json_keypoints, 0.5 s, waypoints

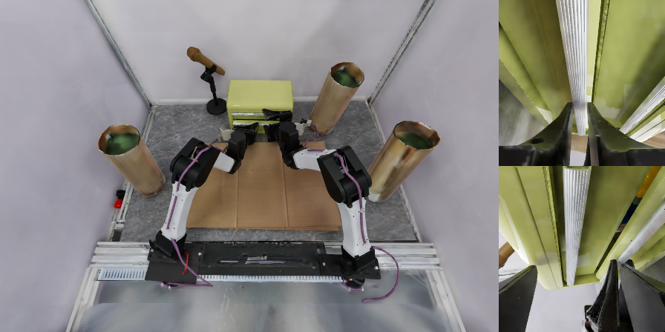R 543 4 128, 95 27 -16, -15 -7 -99, 84. L 551 55 69, 98 -14 -15, 15 -2 99, 13. Camera -98 6 853, 49 7 -87, 8 -100 -3
{"right": {"points": [429.4, -28.2, 146.9, 550.8, 8.2, 178.8, 535.6, 0.7, 76.4]}, "left": {"points": [433.4, 71.7, 87.0, 553.3, 54.4, 85.4, 548.4, 54.9, 52.9]}}

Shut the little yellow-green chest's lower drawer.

{"right": {"points": [427.9, -24.4, 163.4, 547.2, 11.7, 203.3, 537.3, 8.2, 99.4]}, "left": {"points": [433.3, 71.6, 87.0, 552.2, 54.3, 79.1, 549.3, 54.6, 59.3]}}
